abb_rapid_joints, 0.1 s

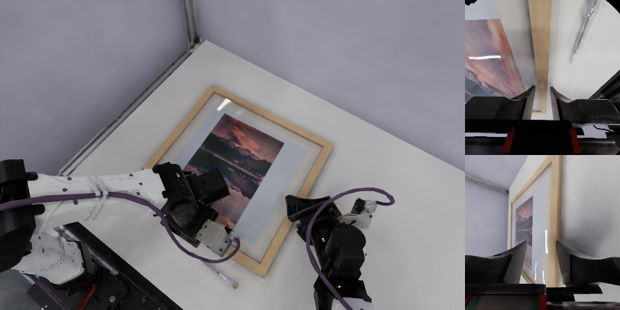R joints 28 112 50 38 -8 54, 407 -17 55, 72 56 -41, 5 -63 -78, 67. L joints -30 93 53 -48 4 59, 227 202 24, -1 -7 -100, -100 -3 1, 37. Camera 137 -6 756, 37 26 -89, 57 -82 0
T_ROB_R: MoveAbsJ [28.5,112.2,49.7,38.4,-7.7,54.2], vmax, fine, tool0;
T_ROB_R: g_MoveTo 67.3;
T_ROB_L: MoveAbsJ [-29.6,92.5,52.7,-48.2,3.5,58.6], vmax, fine, tool0;
T_ROB_L: g_MoveTo 37.2;

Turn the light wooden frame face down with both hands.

T_ROB_R: MoveAbsJ [28.1,113.0,48.2,36.0,-9.1,53.7], vmax, fine, tool0;
T_ROB_R: g_MoveTo 68.5;
T_ROB_L: MoveAbsJ [-29.3,93.9,53.0,-47.4,4.9,58.4], vmax, fine, tool0;
T_ROB_L: g_MoveTo 26.0;
